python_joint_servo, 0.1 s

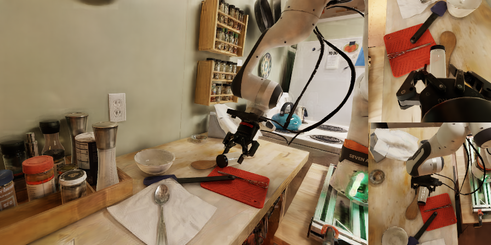R joints 10 7 1 -156 89 148 27, 363 139 27, 12 57 -81, 98 -21 -1, 73. Camera 64 762 323, 65 -72 -23, -73 -68 5
arm.servo_j([0.168, 0.120, 0.011, -2.724, 1.552, 2.575, 0.472])
arm.gripper.move(0.073)

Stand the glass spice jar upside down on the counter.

arm.gripper.move(0.068)
